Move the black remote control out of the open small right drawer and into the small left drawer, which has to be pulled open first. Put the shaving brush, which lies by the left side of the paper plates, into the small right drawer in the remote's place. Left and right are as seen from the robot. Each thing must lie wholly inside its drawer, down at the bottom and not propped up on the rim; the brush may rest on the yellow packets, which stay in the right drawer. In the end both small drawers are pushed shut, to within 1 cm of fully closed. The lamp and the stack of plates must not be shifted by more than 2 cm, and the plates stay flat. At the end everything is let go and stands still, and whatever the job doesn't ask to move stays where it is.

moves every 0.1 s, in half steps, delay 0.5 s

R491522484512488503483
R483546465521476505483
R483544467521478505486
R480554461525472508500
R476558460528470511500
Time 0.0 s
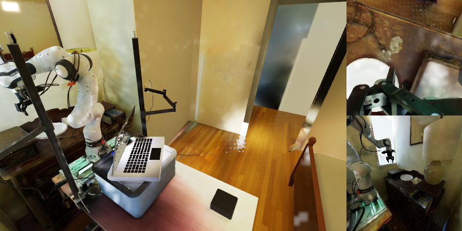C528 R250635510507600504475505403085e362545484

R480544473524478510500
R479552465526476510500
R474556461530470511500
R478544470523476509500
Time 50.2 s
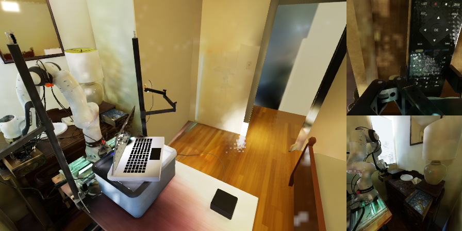C528 R228705474478597510449497414057e313557488

R497506497
R497504497
R497504497
hold
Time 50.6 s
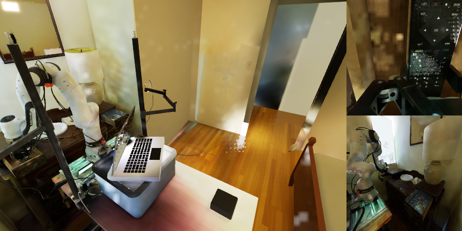C528 R228705473476597508449495414057e312557488

hold
hold
hold
hold
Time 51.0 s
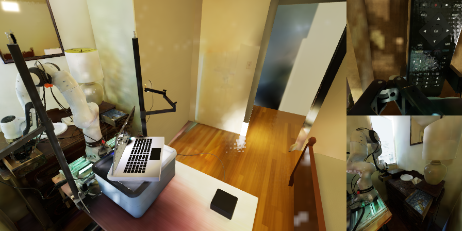C528 R227706473476597508450495414057e311557487

R502502500500500500514
R502502500500500500513
R502502500500500500513
R500500500500500500507
R500496502
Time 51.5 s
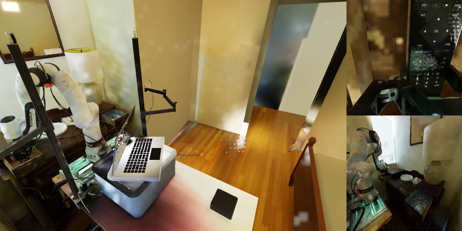C528 R227706473476597508450495414057e311558487

R498494502
R500494500
R502494500
R502494500
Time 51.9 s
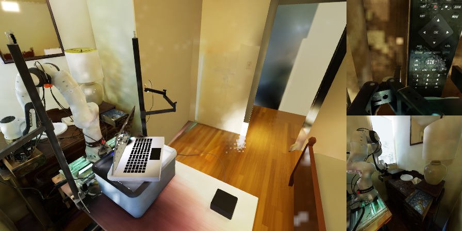C528 R227707473477597508450495414070e311558487

R502496500
R502496500
R511458498
R520422494
R537392490502500500460
R556374490505498497460
R582400482508500494460
R598434473510500490460
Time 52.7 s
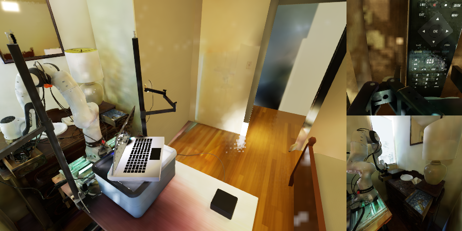C528 R226706473476597508449495414070e313557487

R610468466511502488460
R592488474509504488464
R589494469509506488474
R588494467511506488484
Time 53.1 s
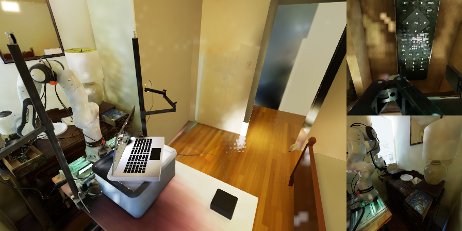C528 R228691468475596507448493415046e323552488

R593494460511508488494
R579492467510506490500
R581492467510506492500
R585492468510506492500
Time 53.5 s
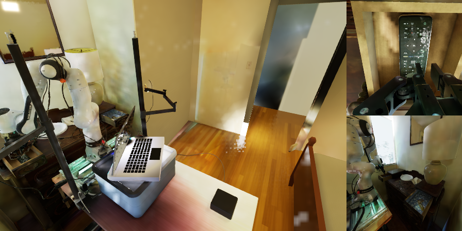C528 R240688462479597510448498415007e334548487

R592494464512508491500
R578494473510506492500
R576500472510504494500
R578506473507504495500
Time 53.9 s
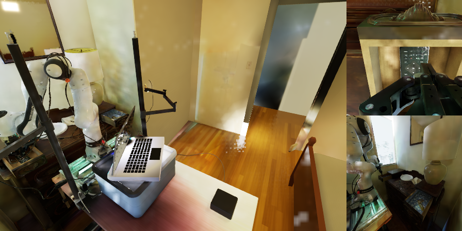C528 R250687455483598514446503416000e339547486

R582512472507504495500
R582530472507502495500
R576546474507502497500
R556544486505502497500
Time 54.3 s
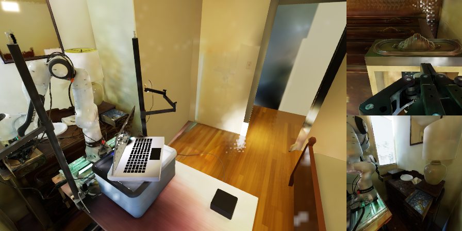C528 R261687448486598517444507417000e343546484

R536564494
R517582498
R503590503
R496594507
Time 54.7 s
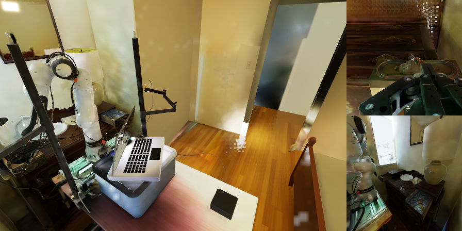C528 R271691442488598518443508418000e344546483

R477568513
R459542517
R441520526
R431506534
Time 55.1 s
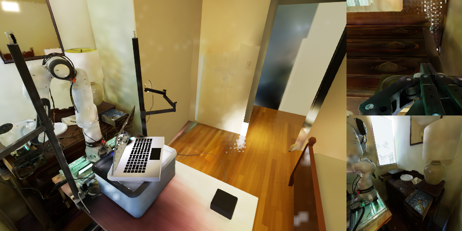C528 R276699441487597520443509418000e339547481

R420502543
R415504550
R434506538
R427508543
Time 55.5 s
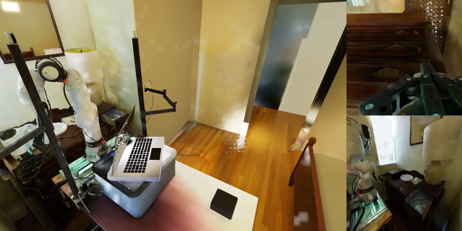C528 R273706444489597520442510419000e329550480

R422508546502494500500
R427508543502494500500
R417508549502494500500
R412508554500494498500
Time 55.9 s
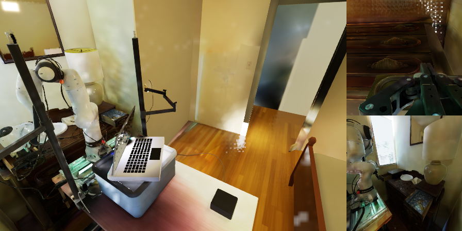C528 R263706450489597520441510420000e325551481

R417508551500494498500
R412508554
R410508553
R424508544
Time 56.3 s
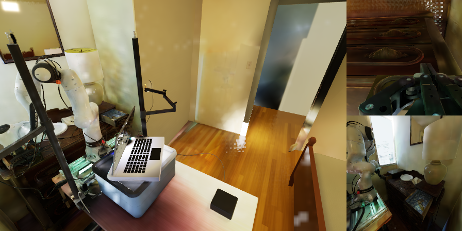C528 R255706456488597520441510420000e322552483

R427508543
R431508540
R441508534
R446508531
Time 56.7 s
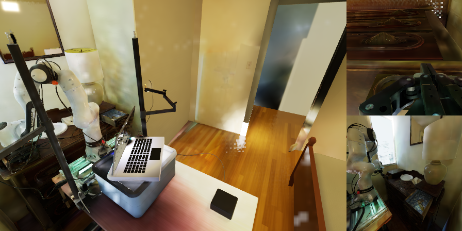C528 R245706462488597520442509419000e318554485

R453508528
R457506527
R466506523
R468506522
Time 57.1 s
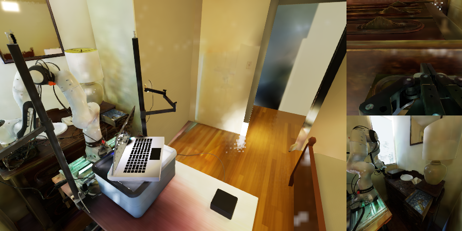C528 R235706468487597519442509419000e313556487

R473506520
R473506520
R473506520503498497500
R472506522503498497500
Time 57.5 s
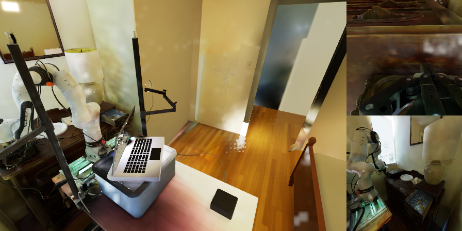C528 R230706471487597519442508419000e311558488

R477506519503498495500
R482506516503498495500
R487506513503498495500
R489506512503498495500
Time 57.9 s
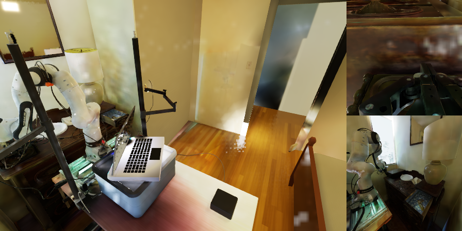C528 R227706472487597519442508419000e310558489

R491506512503498495500
R491504510503498495500
R491504510
R491504510
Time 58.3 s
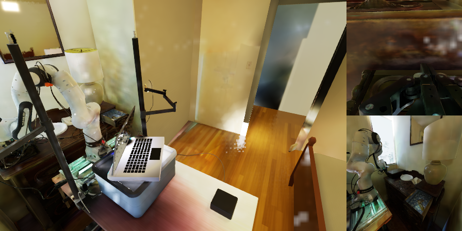C528 R225706473487597519442508419000e309559489

R491502510
R492500508
R492496508
R492496508
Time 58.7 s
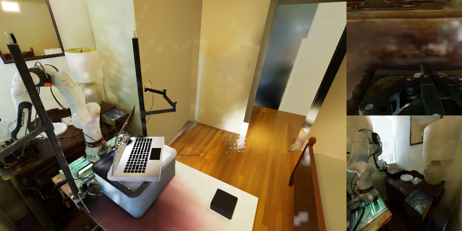C528 R225706473488597520443510419000e308559489

R492494508
R516478493
R540462478
R551420481500508500500
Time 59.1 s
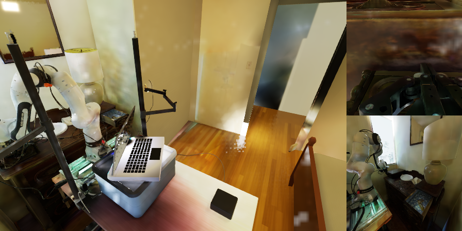C528 R225707474489597520443510419000e308560489

R562382487498514500500
R563352510496518499500
R562338533494518501500
R551358573485510503500
R541384601477502503500
R530430613472494504500
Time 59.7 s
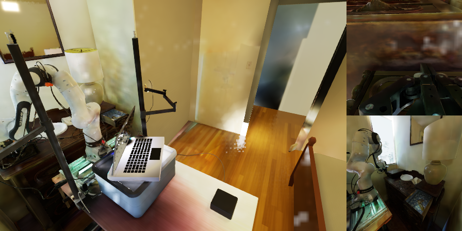C528 R227701471491598519440510420000e313557489

R521464614472488504500
R514488602474486506500
R512500564482488506500
R503504558482488508500
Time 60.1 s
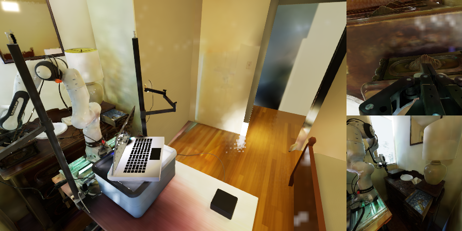C528 R229679477491599512435503424000e328549490

R495506558480486508500
R488508573477486509500
R488508563484490509500
R479512565484490507500
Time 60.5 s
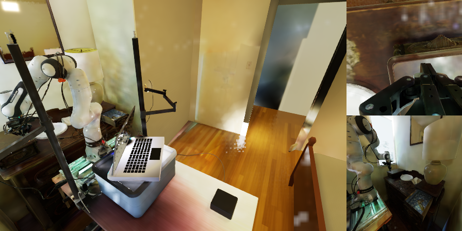C528 R229674495491599497439492421000e336547493

R473514564483490504500
R466516570481490504500
R473514555485492503500
R466518558487494503500
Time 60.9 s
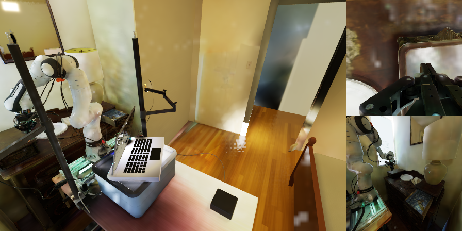C528 R228674505487598485445480419000e334547496

R459522556487496503500
R451524563487496505500
R460520548489498504500
R456526551493500505500
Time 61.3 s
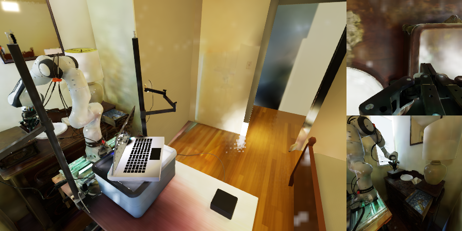C528 R224675515484596476450472418000e329549499

R448528550493502505500
R439530554493504505500
R452524540495504503500
R449528546495504503500
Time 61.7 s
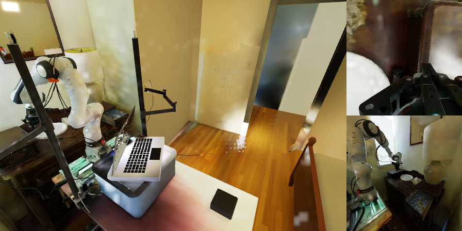C528 R218677524482594471453465419000e322552504

R442528546497506505500
R435530553496506507500
R449526542497506505500
R445528545497506505500
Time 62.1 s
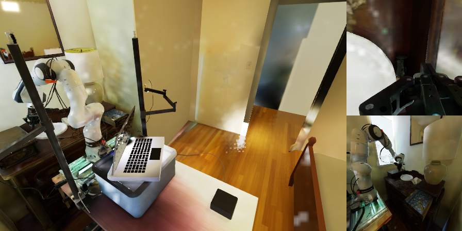C528 R210680532478592469453462421000e316557509

R440530548497506505500
R433528550496506507500
R446524541495506505500
R451524534495504505500
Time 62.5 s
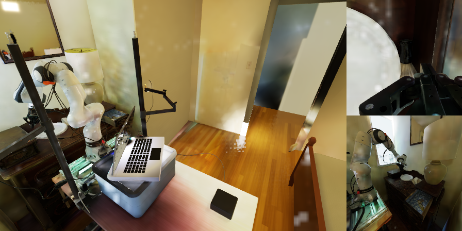C528 R202684539474591468452459422000e309562513

R455520529495504503500
R458516523495504503500
R463514518495504503500
R468512515495504503500
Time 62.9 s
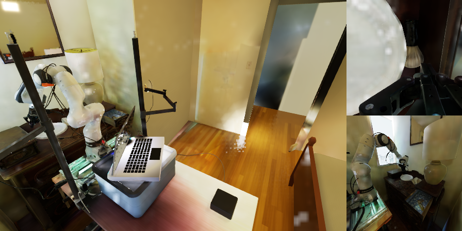C528 R195687547470590468452457424000e304568517

R475510511
R479508510
R482508508498502502500
R482506506
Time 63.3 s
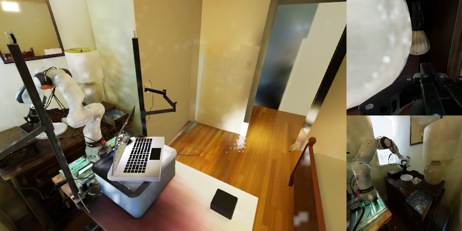C528 R189690552468589468452456425000e300573520

R482508506495504503500
R487506503
R492504500
R497502497
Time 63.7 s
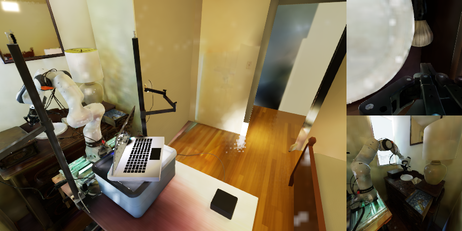C528 R186691554467589468452455425000e298576522

R497500493
R499500494
R501500496
hold
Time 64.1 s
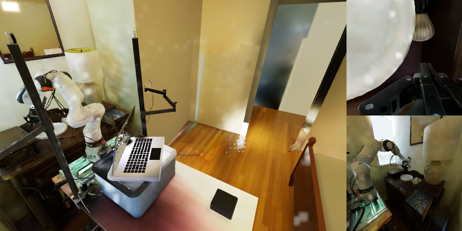C528 R184692556465588468451454426000e297578523

hold
hold
hold
hold
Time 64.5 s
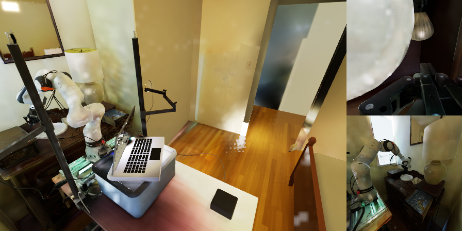C528 R183692555465588467451453426000e296579523

R492522490
R484542482
R474562478
R466574478
R463576481
R461576481506502501500
R478556481508502502500
R494536480508502502500
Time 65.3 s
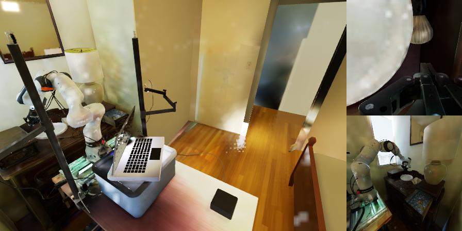C528 R183695552466587465451452427000e295581524

R513516480508502502500
R527502480508502502500
R542498477508502502500
R556492472508500502500
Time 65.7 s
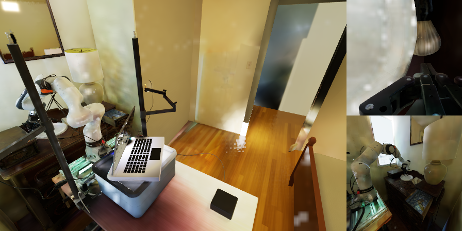C528 R180706548467587464451451427000e292586524

R565488468508500502500
R574484463508500502500
R581484459508498502500
R586486456508498502500
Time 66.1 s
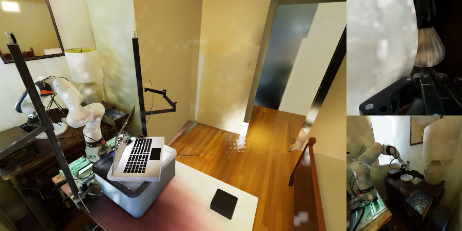C528 R181710545467587464450451428000e291587524

R591486453506498501500
R593486451506498501500
R595486452508498502500
R595486452508498500500
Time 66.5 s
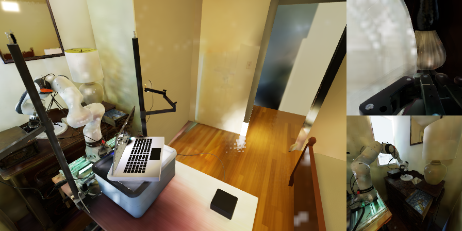C528 R187710540466587465450451428000e293582522

R597486452508498500500
R595486454508496500500
R595488454508496500500
R595488454508496500500
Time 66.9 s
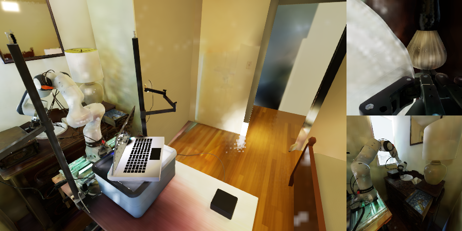C528 R195710535465587464450451429000e297577521

R595488454510498500500
R597488454510498500500
R577488468510496500500
R573488469508496500500
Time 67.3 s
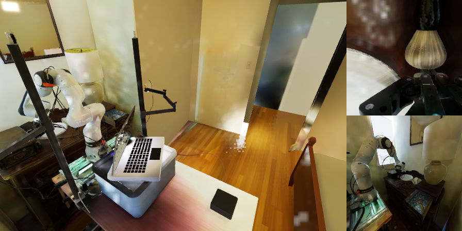C528 R205710528465587464450451429000e302571519

R566488472508496500500
R565490476508498500500
R555492482510498500500
R551492485510496500500
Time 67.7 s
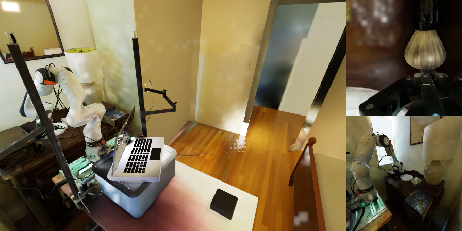C528 R216710522465587464450451429000e306566517

R546492488510496500500
R543492489508496500500
R543492489508498500500
R543492489508498500500
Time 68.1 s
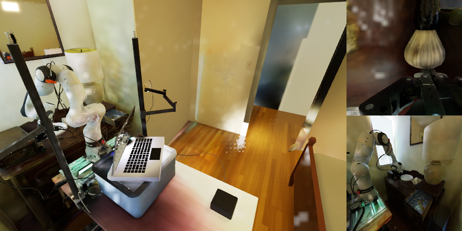C528 R222709518465586464450450429000e309563516

R543492491508498500500
R543494491511496498500
R536494494511496498500
R531494499510498500500
